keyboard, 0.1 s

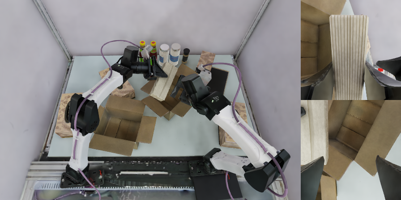R 141 699 435, -5 65 76, 91 35 -23, 84. L 56 718 557, 92 34 22, 40 -85 -35, 42. Camera 951, -1 86 50, 100 1 0

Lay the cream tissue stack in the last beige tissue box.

R> a11 r2 w2 j1 L> x10
